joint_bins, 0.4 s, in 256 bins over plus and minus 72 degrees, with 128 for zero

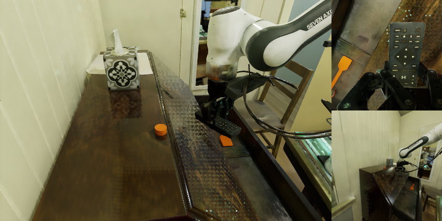R joints -3 -2 4 -126 0 122 50, 509 11 331, -7 0 -100, 74 67 -5, 53. Camera 643 598 744, 6 -84 -54, -100 -7 0

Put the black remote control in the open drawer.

125 124 125 100 129 149 128 37
